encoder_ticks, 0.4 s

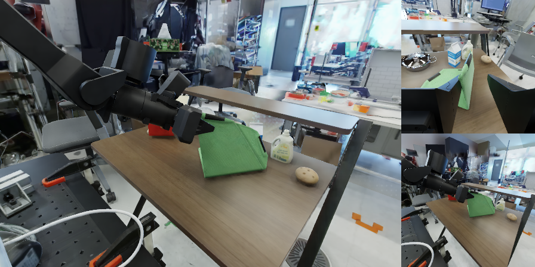R joints 1 118 67 25 24 2, 550 -57 145, 83 -39 -39, -36 -92 14, 39. Camera 253 -336 311, 65 64 -41, 71 -71 2
2065,3392,2813,2337,2323,2076,39

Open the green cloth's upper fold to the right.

2062,3387,2824,2310,2320,2092,39
